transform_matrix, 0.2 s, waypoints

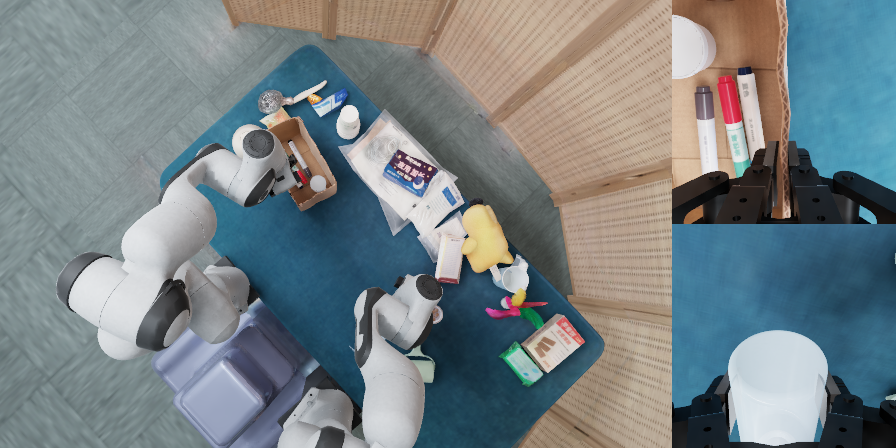R 311 -144 78, -40 -14 -90, 35 -94 0, 43. L 357 394 151, 1 -1 -100, -98 19 -1, 4. Camera 317 99 1418, 5 6 -100, 76 -65 0
right matrix: 0.847 0.345 -0.404 0.311 0.314 -0.939 -0.144 -0.144 -0.429 -0.005 -0.903 0.078; gripper: 0.043
left matrix: -0.190 -0.982 0.006 0.357 -0.982 0.190 -0.014 0.394 0.012 -0.008 -1.000 0.151; gripper: 0.004

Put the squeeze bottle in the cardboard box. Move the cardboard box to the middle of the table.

right matrix: 0.844 0.339 -0.416 0.305 0.304 -0.941 -0.149 -0.148 -0.442 0.000 -0.897 0.083; gripper: 0.004
left matrix: -0.173 -0.985 0.000 0.357 -0.985 0.173 0.002 0.394 -0.002 0.001 -1.000 0.161; gripper: 0.000
